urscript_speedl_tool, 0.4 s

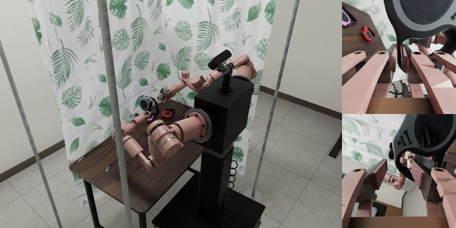R -81 987 1591, -55 -9 -83, -33 94 12, 40. L -121 1062 1568, 53 9 84, 36 -92 -13, 9. Camera 1295, 0 56 83, 100 0 0

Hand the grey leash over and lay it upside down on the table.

speedl(in_tool([0.005, -0.012, -0.028, 0.00, 0.00, 0.00]), a=5) # right
rq_move(123) # right
speedl(in_tool([0.004, 0.012, -0.028, 0.00, 0.00, 0.00]), a=5) # left
rq_move(255) # left
